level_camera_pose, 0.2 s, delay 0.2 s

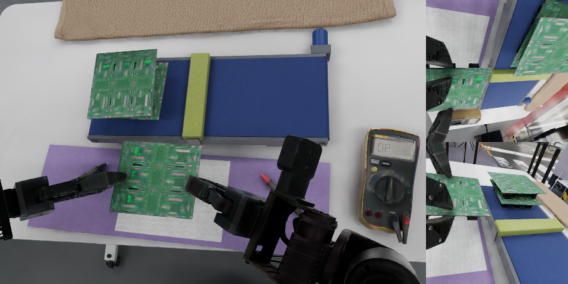R -137 635 173, -66 56 51, 62 78 -6, 12. L -277 638 186, 75 56 35, 61 -79 -7, 16. Camera 752, -16 92 35, 99 17 0
R466659293434556551562578494012 L431660296575556535561421493016

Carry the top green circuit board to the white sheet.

R466670292434556550562578493000 L431671295576556534561421494000
